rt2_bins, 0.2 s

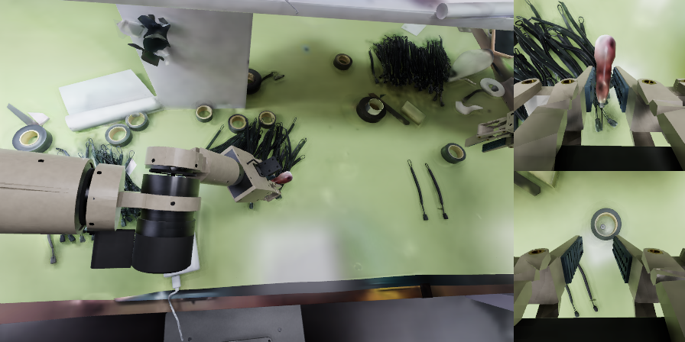R 594 -595 104, 20 -7 -98, -38 -93 0, 33. L 534 -95 63, 23 -48 -85, -91 -41 -1, 19. Base. Head -8 65. Camera 344 -4 566, 40 -11 -91, -7 -99 8

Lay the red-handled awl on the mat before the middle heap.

0 128 128 128 128 128 128 139 82 102 124 122 127 89 232 128 128 128 128 128
